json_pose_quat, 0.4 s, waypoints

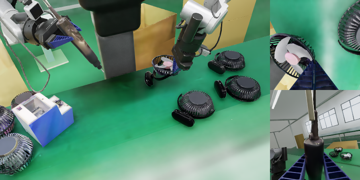R 339 -210 408, 78 55 31, 62 -74 -26, 37. L 281 156 110, -27 -10 -96, 96 -12 -25, 4. Camera 933 -214 700, -70 20 -68, 33 94 -6
{"right": {"position": [0.339, -0.210, 0.408], "rotation": [0.347, -0.581, -0.099, -0.730], "gripper": 0.037}, "left": {"position": [0.281, 0.156, 0.110], "rotation": [0.054, -0.735, -0.663, 0.132], "gripper": 0.004}}

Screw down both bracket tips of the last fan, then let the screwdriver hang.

{"right": {"position": [0.340, -0.225, 0.406], "rotation": [0.363, -0.578, -0.071, -0.727], "gripper": 0.000}, "left": {"position": [0.294, 0.117, 0.133], "rotation": [-0.003, -0.787, -0.601, 0.135], "gripper": 0.000}}
